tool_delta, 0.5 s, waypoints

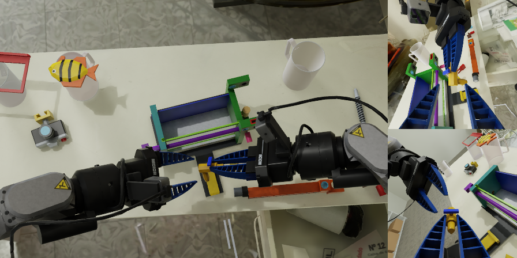R 49 939 194, -95 30 -2, 17 60 78, 17. L -12 927 182, 86 43 27, 12 34 -93, 43. Camera 1125, 0 96 28, 100 0 0

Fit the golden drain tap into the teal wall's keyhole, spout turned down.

R500500500500500500485 L502502538500501500501
